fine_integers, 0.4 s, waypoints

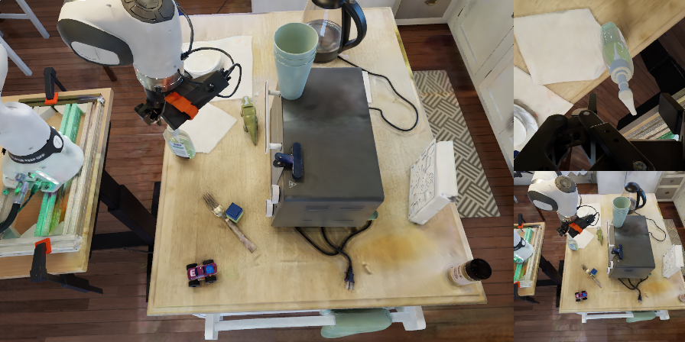R 376 -12 205, -17 19 -97, -72 -69 -1, 63. Camera 562 -500 832, 1 45 -89, 100 -8 -2
37605,-1196,20472,-27716,11820,3592,6253

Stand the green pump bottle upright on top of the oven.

36875,-626,13135,-27938,11509,3677,6185
